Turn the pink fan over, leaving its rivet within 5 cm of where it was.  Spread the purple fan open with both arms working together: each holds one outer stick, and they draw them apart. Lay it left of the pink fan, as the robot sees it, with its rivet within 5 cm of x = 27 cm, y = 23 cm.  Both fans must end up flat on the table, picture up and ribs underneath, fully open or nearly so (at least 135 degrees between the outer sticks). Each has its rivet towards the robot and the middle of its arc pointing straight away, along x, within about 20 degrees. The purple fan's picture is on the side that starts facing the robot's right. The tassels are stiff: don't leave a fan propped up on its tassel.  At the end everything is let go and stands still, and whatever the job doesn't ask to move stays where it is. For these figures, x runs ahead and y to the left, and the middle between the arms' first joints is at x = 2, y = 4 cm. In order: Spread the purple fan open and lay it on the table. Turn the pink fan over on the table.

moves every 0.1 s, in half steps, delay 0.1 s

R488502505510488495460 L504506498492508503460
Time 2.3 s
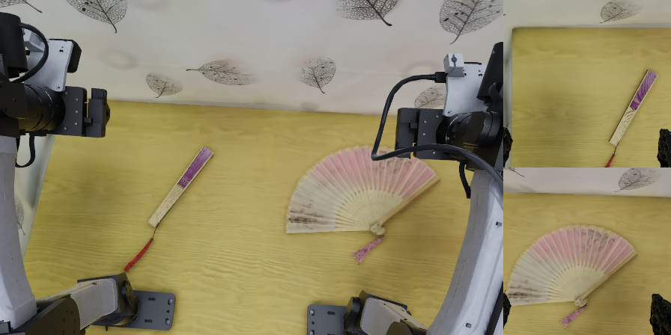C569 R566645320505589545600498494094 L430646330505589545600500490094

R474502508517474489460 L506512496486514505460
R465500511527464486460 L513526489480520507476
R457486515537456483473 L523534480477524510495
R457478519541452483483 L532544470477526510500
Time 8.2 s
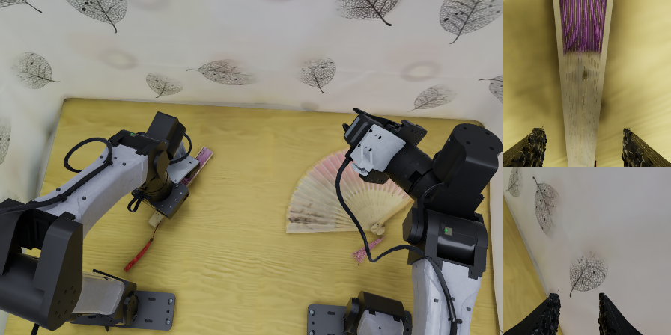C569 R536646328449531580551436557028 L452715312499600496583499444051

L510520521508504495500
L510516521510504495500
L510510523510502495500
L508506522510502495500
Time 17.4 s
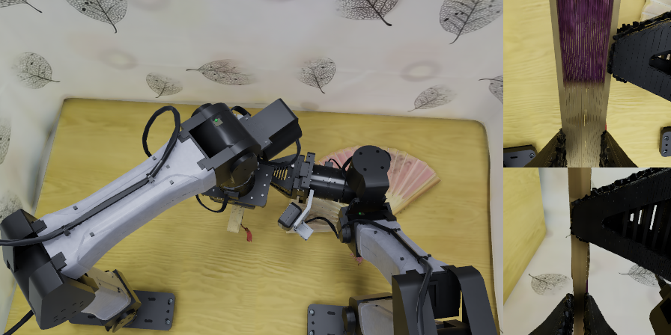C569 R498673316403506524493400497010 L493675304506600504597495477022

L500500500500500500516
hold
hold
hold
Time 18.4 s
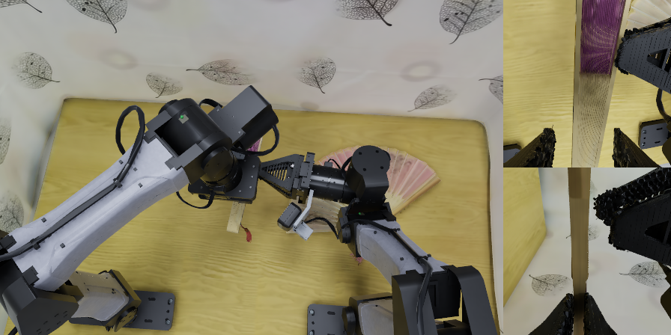C569 R498673316403506524494400497010 L491671304521598503597480485039

R500486500506494502491 L508482501500484442500
R500482500508494501491 L513478507500484440500
R500476498508492501491 L513476507504486440500
R502472498510492501491 L513472509504486438500
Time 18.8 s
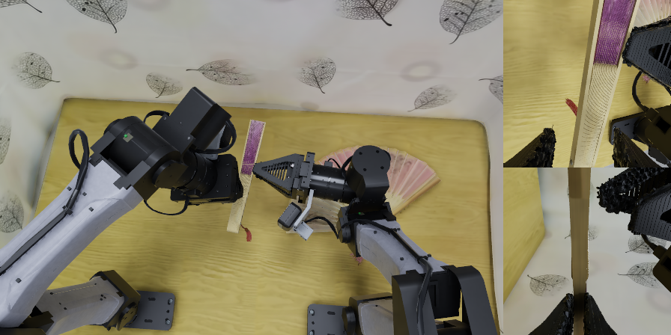C569 R498672316403505523494400496010 L489669304544590505590456494039

R502468496510492501491 L515470509508490437500
R504466494510492501491 L515466511509490435500
R504466494508490501491 L515464509511494435487
R506464494508490499491 L513462509513496433487
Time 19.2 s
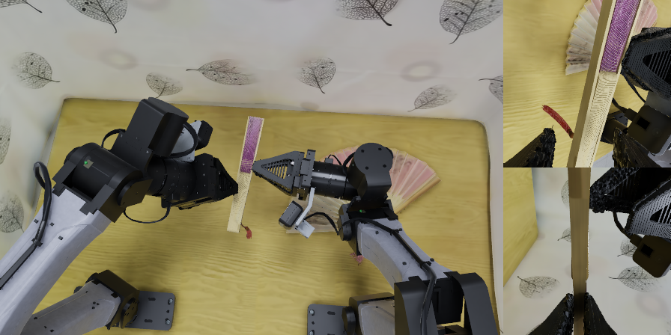C569 R498668315402503521495400492010 L488667304565575511575434500036

R508464495506492500491 L511458509515500433492
R510462493508492499491 L511456509519504432500
R510464493508490501491 L511452507521508434500
R510464493508490501491 L508452503525512434500
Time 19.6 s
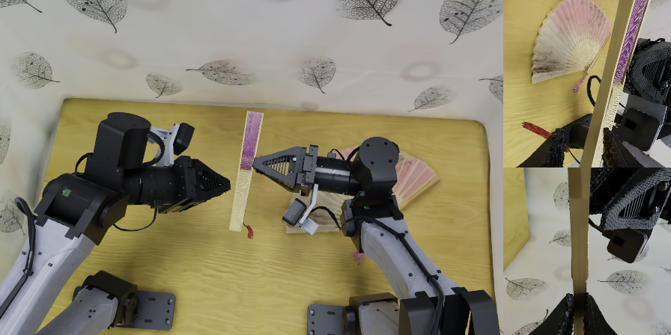C569 R498663315402502518496401489010 L487665305583553517554416501026

R510462493508490501491 L508450499528518436500
R508460493508490501491 L508452495528524440500
R508468493506492500491 L508454493525522454500
R506474496506492500491 L507458489525528458500
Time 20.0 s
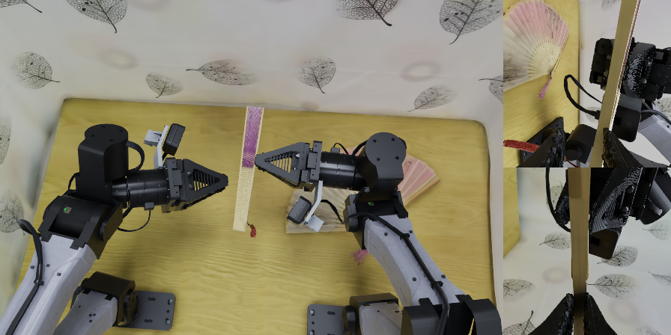C569 R499658314401501515497401484010 L487663306595528517529405495026

R506476496506492500491 L505464486525532460500
R506482498506494500491 L503476486522528466500
R506486498506494500491 L505482482518528473500
R506490500504496500491 L509484479515530479500
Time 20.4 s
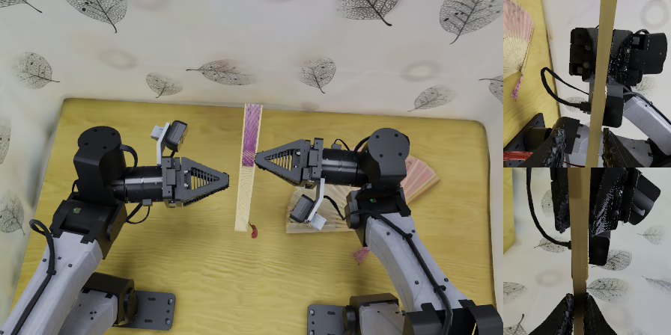C569 R499655313401500512497402482010 L489660306599511507512402486026

R506490500 L508486477515530481500
R506490502 L508492477513528485500
R504490502 L502496478511520489500
R504492502 L500494478512514493500
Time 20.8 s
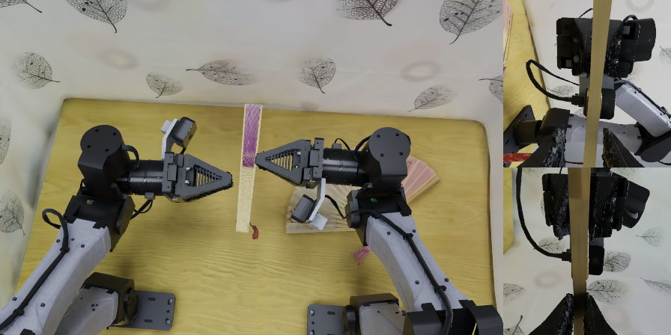C569 R499655313401500511498402481010 L490659306600503496502401484026

L499496480510508495500
L499502484506506498500
L499506486504506498500
L499508486504504498500
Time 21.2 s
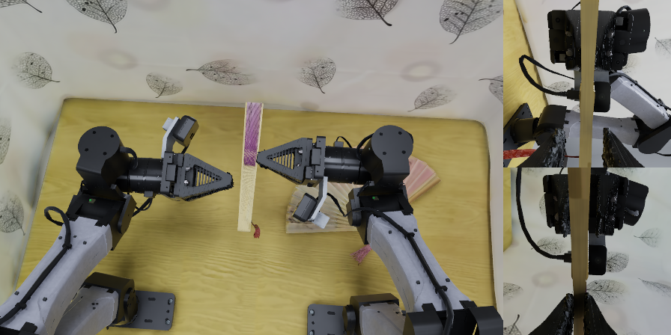C569 R499654313401500510498402481010 L490657305600501493500402481026

L499506488
L500504494
hold
hold
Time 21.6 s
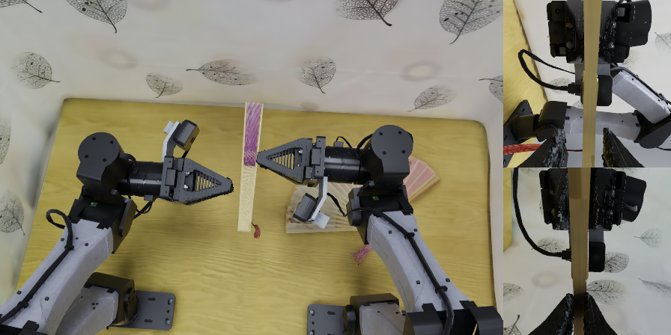C569 R499654313401500510498402481010 L490658303600500491499402480026

hold
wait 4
L506500500
L512498499
L518498501
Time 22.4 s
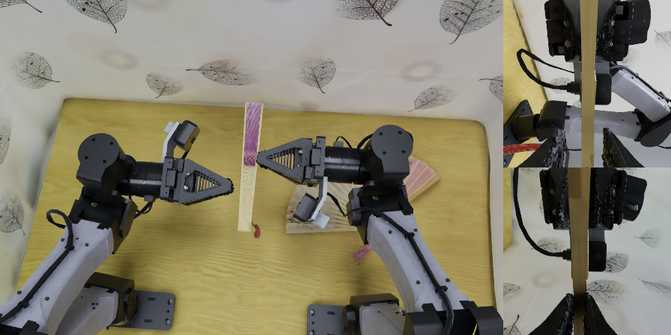C569 R499654313401500510498402481010 L491658302600500490498402479026

L514498505
L513498511
L511496513500492500500
L509496513500494500500
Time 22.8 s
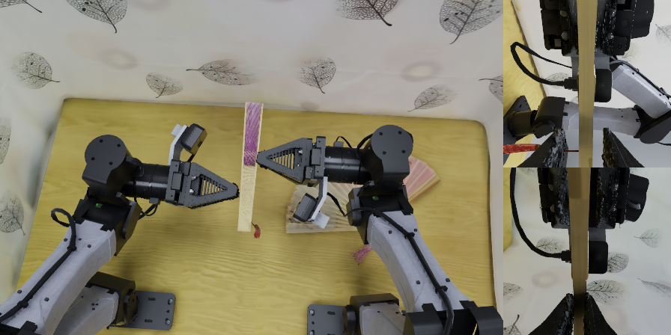C569 R499654313401500510498402481010 L492658301599500488498402480026

L505496514500494500500
L503496516500492500500
L503496514502492500500
L503496514502494500500
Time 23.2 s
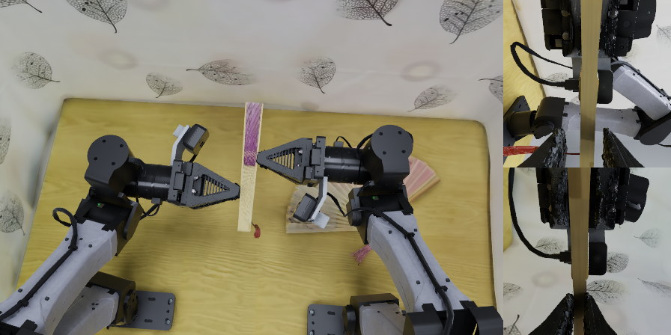C569 R499654313401500510498402481010 L493658301599500488498402481026

L503496512502494500500
L503494512
L503494508
L500494506
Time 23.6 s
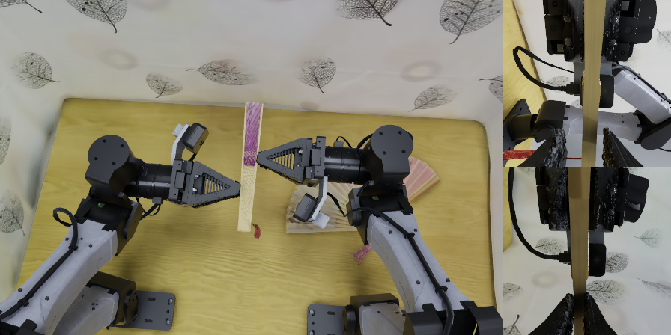C569 R499654313401500510498402481010 L494658302600500490499402481026

L500494504
L500494502
L500494502
L500494502
L500496502
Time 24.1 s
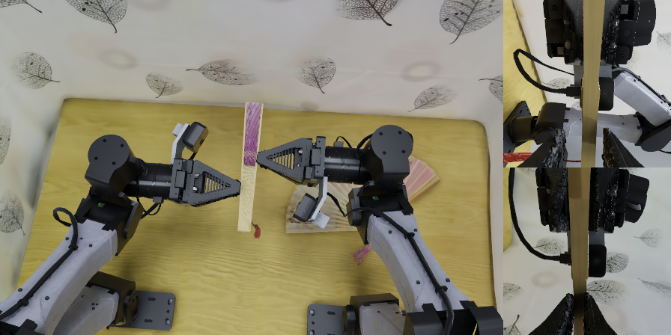C569 R499654313401500510498402481010 L494658302600500491499402480026

hold
hold
hold
L500500500500500500474
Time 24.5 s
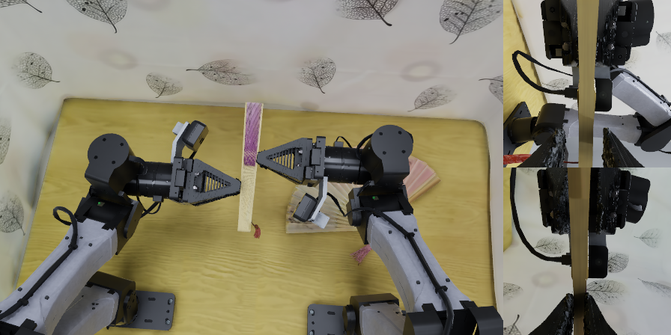C569 R499654313401500510498402481010 L494658302600500491498402480026

L500500500500500500474
L500502500500500500491
L500502500498500500491
L500502498498500500491
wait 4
R500504502494498500491 L500496498516500497491
R498508504490498501491 L498488496532500496491
R498512506484500501491 L498480496546500493491
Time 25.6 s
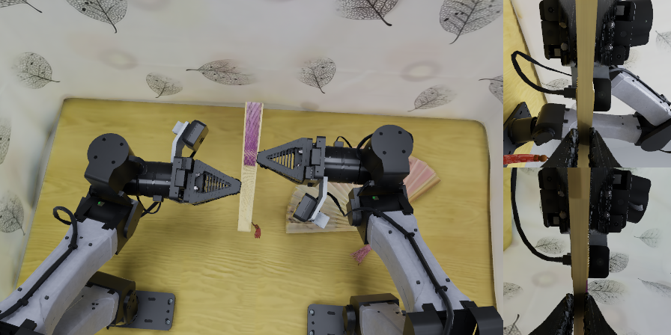C569 R499654313401500510498402481010 L494657302600500491498402478010

R499514508478500500491 L498474496558500492491
R499512510474500500491 L498468496564500492491
R499514514470498500491 L496464496568498491491
R499514516470498500491 L496464496568498491491
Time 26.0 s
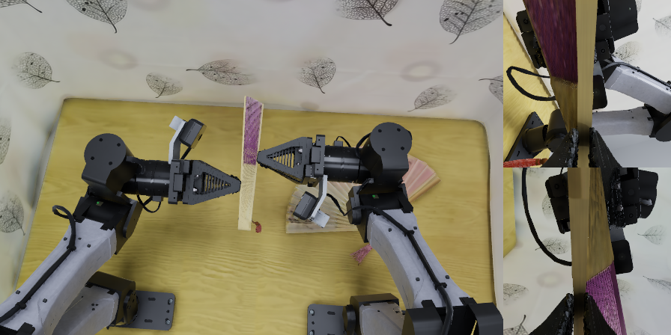C569 R499655314401501511497401485010 L494655302600499491495409458010

R497514516468498500491 L496466496566498491491
R497512518468500500491 L496468494566500491491
R497512518468500500491 L496468494566500491491
R497512520466500500491 L494468494566500491491
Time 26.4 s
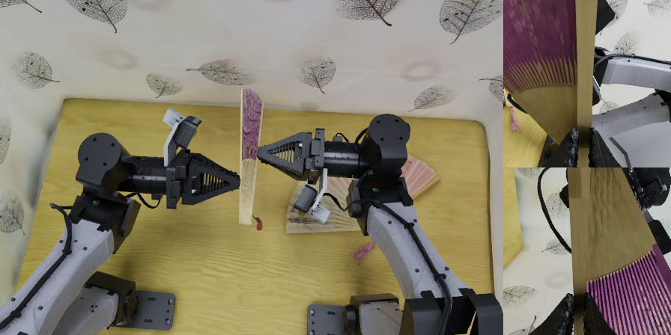C569 R500656317401502510497400494010 L494650303600498491493425435010

R497512520464500501491 L493468492566500491491
R497510520464500499491 L493468492566500491491
R497510518464500499491 L493470492568500491491
R497510518466500498491 L493474490566500491491
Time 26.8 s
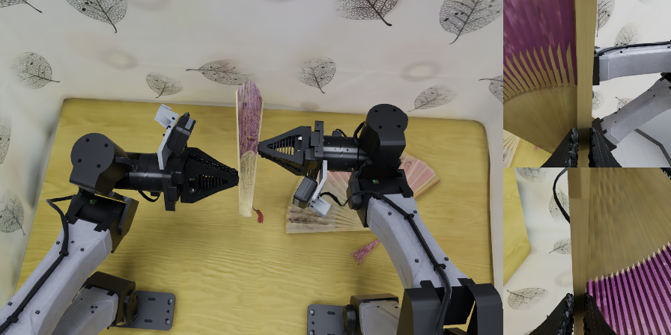C569 R500657319401503510497400504010 L493646303600496492491446416010

R497514518466500500491 L493480490564500492491
R497514516468500500491 L493484490562500492491
R497512516468502500491 L493484490564500492491
R497510514466502500491 L493484488564500494491
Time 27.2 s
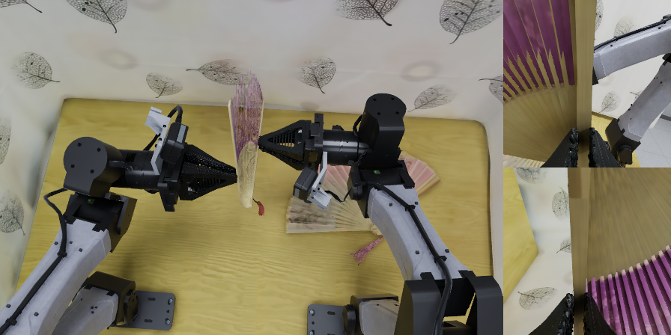C569 R500657322401505511497401514010 L493643302599495491490472405010

R497512514466502500491 L493486488564498494491
R497512514464500501491 L493490488562498494491
R497514512464500501491 L493492488562498492491
R499516510464502499491 L493496488560498492491
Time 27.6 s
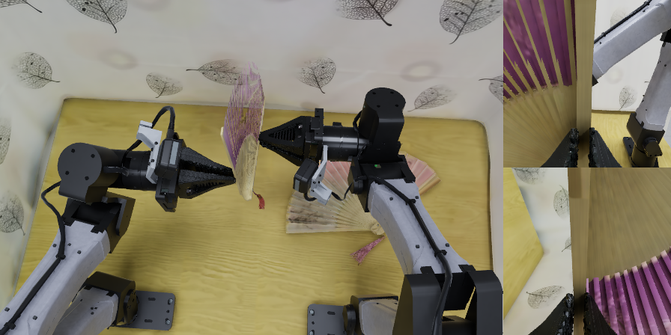C569 R500658324401506512497403523010 L492640301599493490491501400010

R498518506464502499491 L493500486560498492491
R498522504466500500491 L493508484560498494491
R496526502466500500491 L493514482558496494491
R496528498466500500491 L495518482558496494491
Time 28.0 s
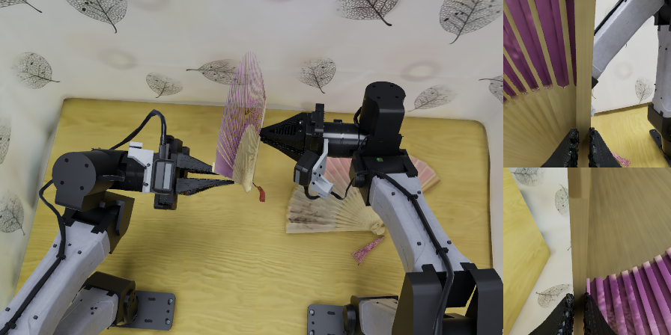C569 R501658326401507513497406533010 L492638300599492489492529405010

R498526494466500500490 L494520478558496492491
R498524494472500500490 L495518484542496495491
R496520494478498500490 L495516490524498496491
R496516494482498501490 L498512494510498499491
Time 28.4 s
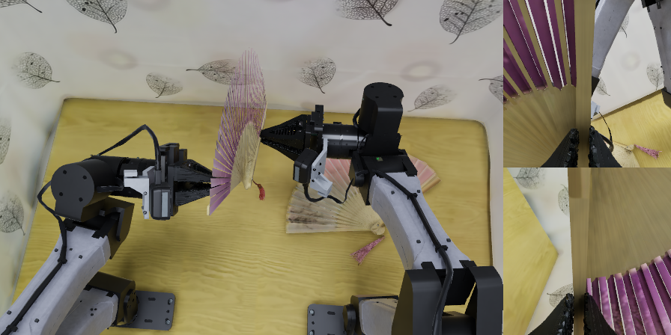C569 R501659326401508513498409541010 L491639298599491489495552415010

R496514496486498501490 L498512494
R496514496488498501490 L498512496
R496514496488498501490 L498512498
R496514496490498501490 L498512496
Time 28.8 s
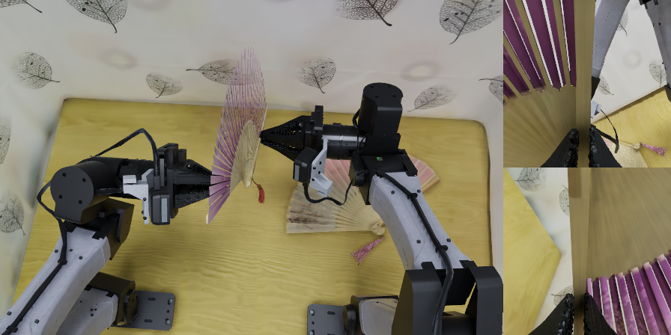C569 R501660326401509513498410544010 L491639298599491489496557418010

R496512496490498501490 L498510496
R498510496492498501490 L500510498
R500508498492500501490 L500508498
R500506498 L500506498
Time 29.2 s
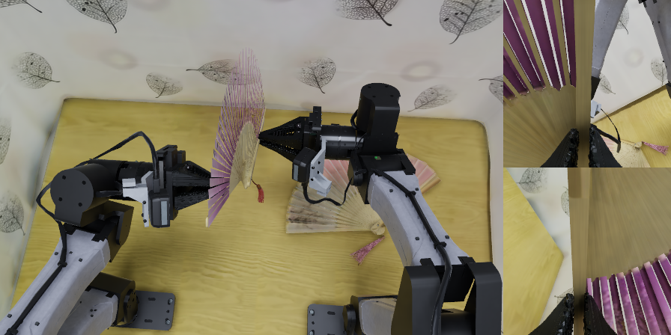C569 R500661325401509512497411546010 L491640297599490490497558418010

R500504498 L500504498
L500504496
L500504496
L500504498
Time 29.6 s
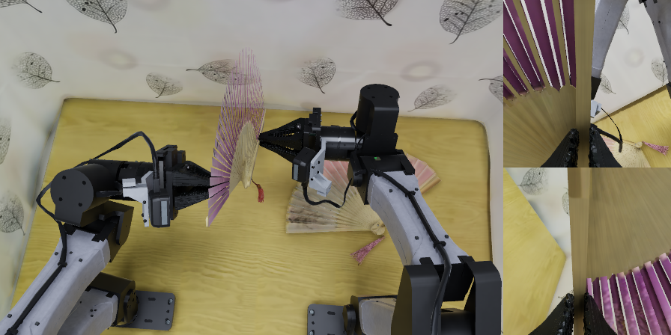C569 R500661325401509512498413549010 L491640298599490490497557418010

hold
hold
hold
hold
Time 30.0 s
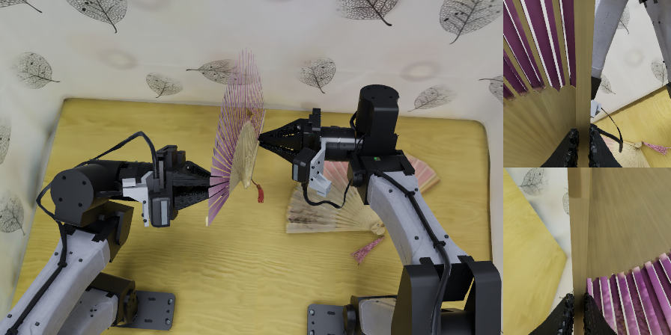C569 R500662325401509512498413549010 L491640298599490490497557418010

hold
hold
hold
hold
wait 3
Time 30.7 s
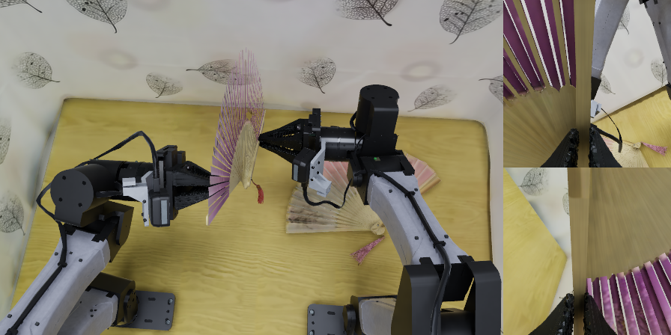C569 R500662325401509512498413549010 L491640298599490490497556417010

L500502498500502502519
L500502498500502502519
L500502500500500500514
L501492510504494496500
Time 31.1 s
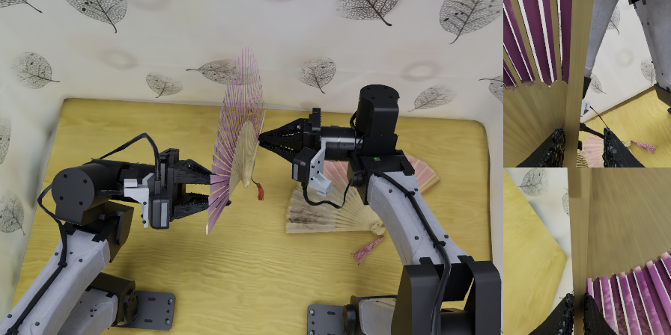C569 R500661325401509512498413549010 L491641296599493486492555417027

L501492510504492496500
L501492510504492496500
R518514501501508492491 L488472529506488496500
R536530499501516486491 L475450546508482495500
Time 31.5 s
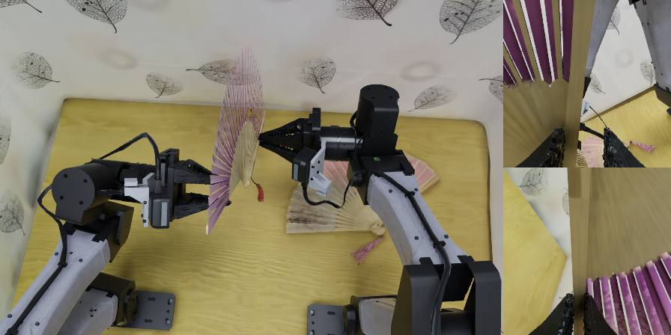C569 R500661325401509512498413549010 L491641296599493487492554416027

R544538499501522480491 L468436556508478495500
R548536493502526476490 L464416555514480495500
R541536485502526474490 L461412549516482497500
R537538481498522476490 L463418539516486499500
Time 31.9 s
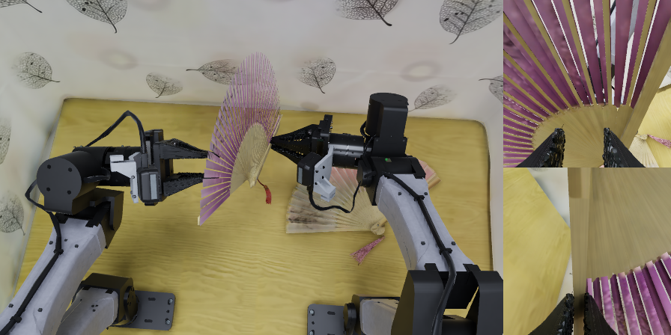C569 R506667326404518523496414551010 L486636306600492498503551414027

R530552476492524474490 L463420539516484499500
R528560474486526473490 L461422539516484499500
R522550474488522477490 L466430532514484499500
R518550475486524475490 L462430535514484499500
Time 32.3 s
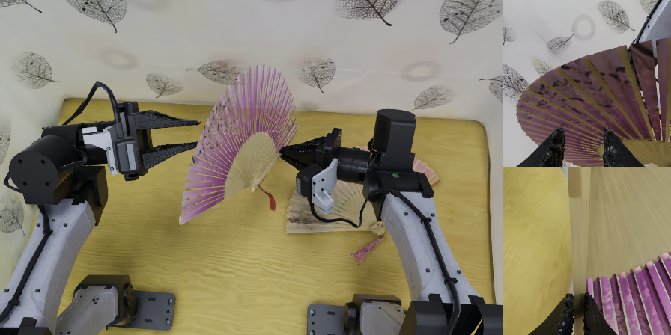C569 R511674324411530534492416554010 L480627314599492508511553416027

R514556475482526471490 L461428539514482499500
R510546475482522477490 L468440532512484499500
R502548474478522475490 L470440530512484499500
R498552474474524474490 L466440532510482499500
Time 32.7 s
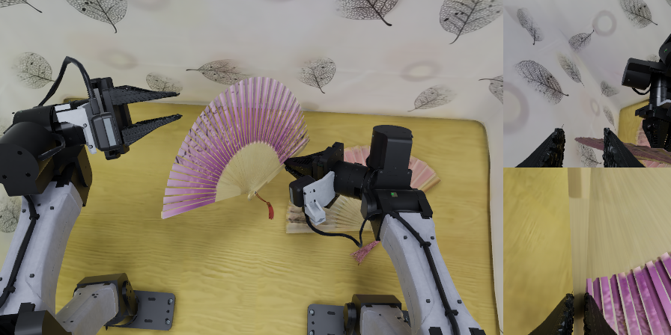C569 R513680321420543542488420559010 L474620320598492515518557419027

R490560469468526470490 L459434541510476499500
R488562469466530466490 L459438547510474499500
R486560473463532464490 L463446545506474498500
R486560477463534462490 L465448543508474497500
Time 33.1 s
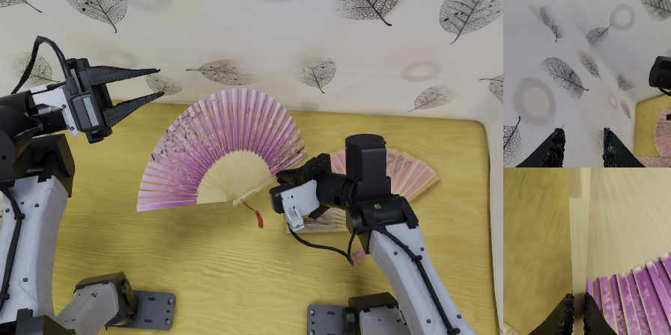C569 R509688317432560542482431571010 L469613325597492524524559423027

R487552485463534462490 L466450536510472497500
R484544495465532462490 L470450532512472497500
R478530506469530460490 L474452526512470497500
R474524508471528462490 L477454520514470499500
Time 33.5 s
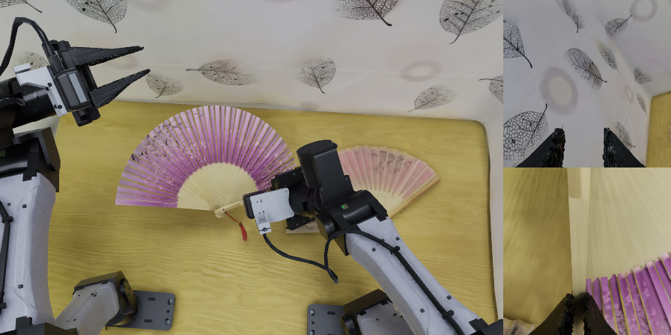C569 R504697313450579534479451584010 L464610331594492533532558425027

R470520508469526460490 L479456516514470501500
R470520508469524460490 L481460511516470501500
R469518508467522458490 L485464509516472501500
R468516504467518458490 L486468507514474501500
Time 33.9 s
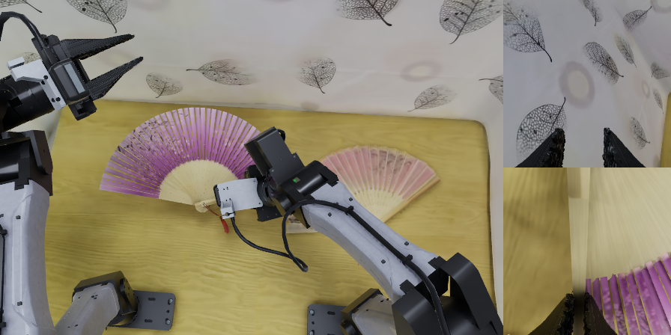C569 R496701315469592524479469593010 L462608333590491543540558429027

R468516504465516456490 L490468503514480503500
R468514502465514456490 L492466499514486503500
R464520505467510458490 L496464496516490503500
R464524503469508462490 L496462494516490503500
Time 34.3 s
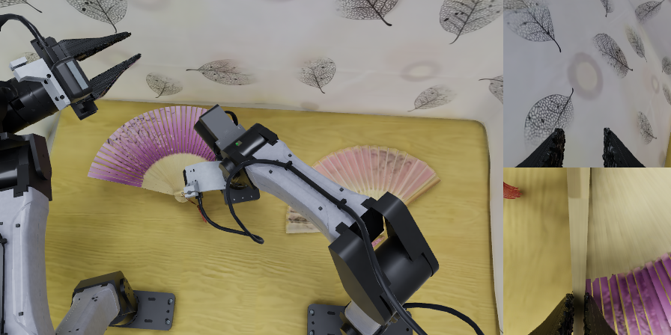C569 R486704320486598511482487597010 L461608335587491549545556430027

R485522493476504470490 L497460492518492503500
R491522491482502477490 L499466490516494503500
R493518490489500483490 L499476492512496503500
R482516501493500488490 L500488496506498502500
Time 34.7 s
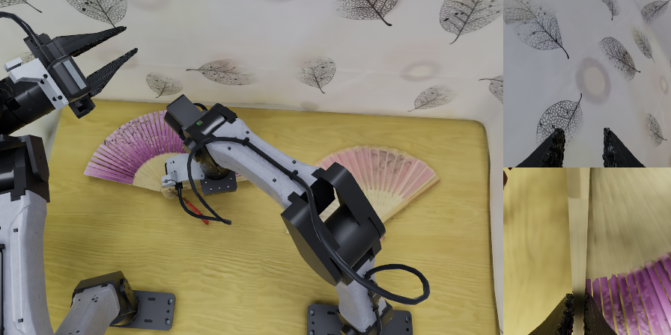C569 R479708322496600502484497599010 L461605334585489551546560435027

R480518501495498490490 L498496500
R490514499495498490490
R494512496495498490490
R494510496495498490490
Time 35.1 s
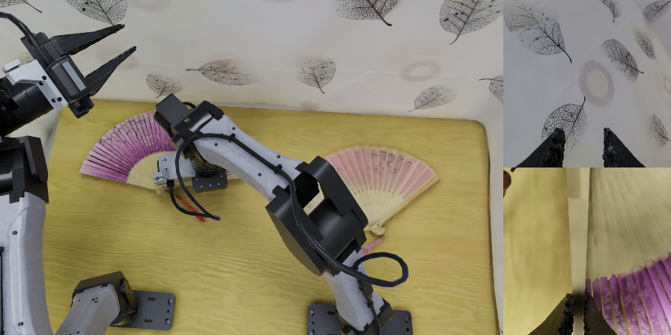C569 R475711324498600501484498599010 L461603334585489551546562437027

R494510498495496492490
R494510496495496492490
R494510496493496492490
R492510497495496492490
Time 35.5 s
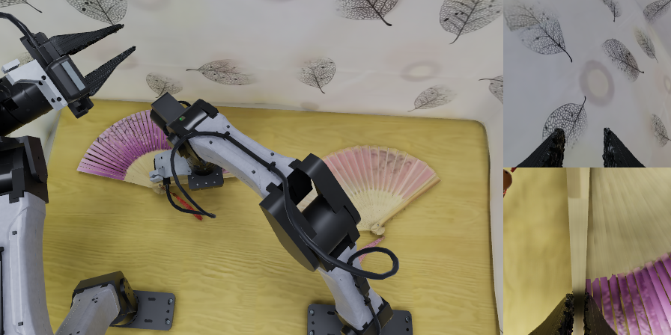C569 R473712326498600502485498599010 L461603334585489551546562437027

R498508494495496492490
R503506488493496490490
R505504488493498492490
R505504490495498492490
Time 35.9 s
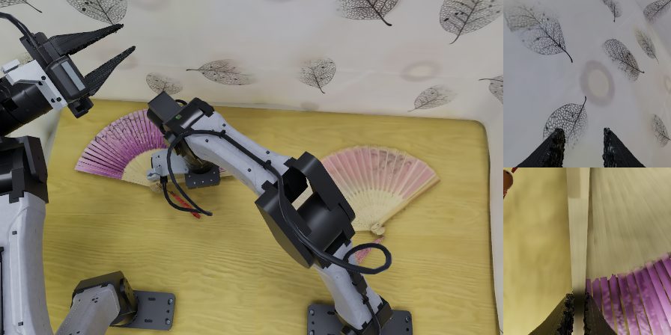C569 R472712327498600502484498599010 L461603334585489551546562437027

R507506487495496492490
R507506487495496492490
R505506490495496492490
R505504492496498494490
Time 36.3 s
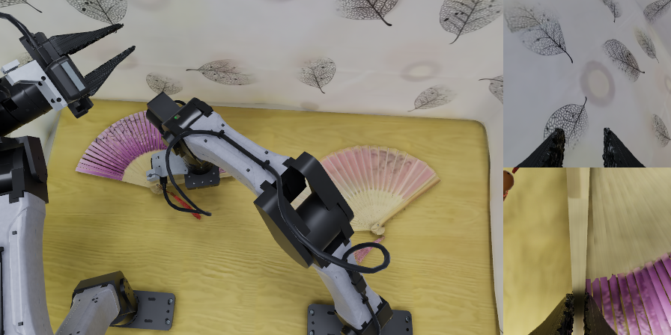C569 R472713326499600500484499599010 L461603334585489551546563437027

R504500496
hold
hold
hold
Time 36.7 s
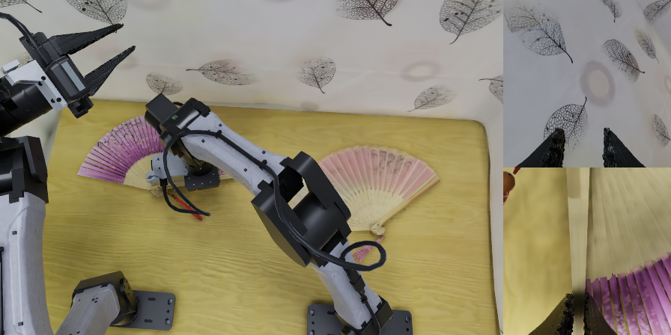C569 R473713325501600499484501599010 L461603334585489551546563437027

hold
R500500500500498500514
R500500500500498500513
R500500500500498500511
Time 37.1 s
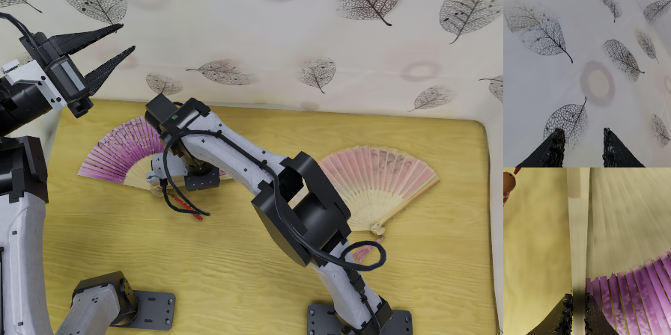C569 R473713325501600499484501599016 L461603334585489551546562437027

hold
hold
hold
R510468499500508500500
